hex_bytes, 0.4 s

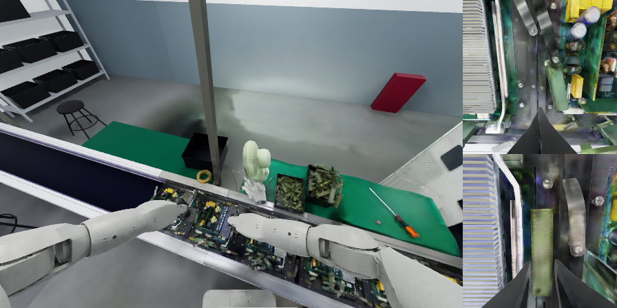R 41 965 297, 8 97 23, 95 -1 -30, 25. L -224 894 325, 5 99 16, 95 0 -30, 0. Base. Camera 968, 0 75 66, 100 0 0

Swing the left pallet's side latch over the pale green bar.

8447D95E58877C26C7C60800800800800800800FFF800800800
